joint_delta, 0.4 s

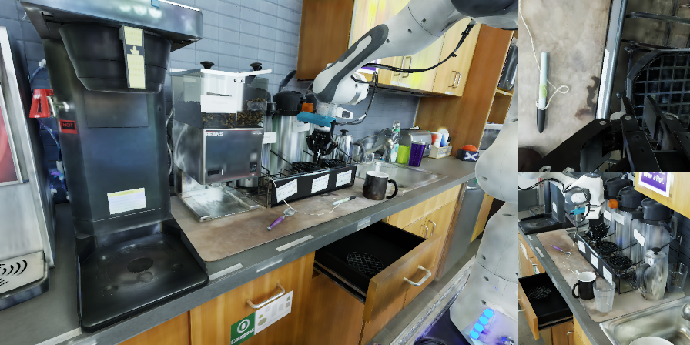R joints -20 9 6 -117 1 131 69, 586 -133 296, 9 2 -100, 99 11 9, 17. Camera -17 631 504, 75 -60 -27, -61 -79 5

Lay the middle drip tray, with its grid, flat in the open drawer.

R500508499495498511501501
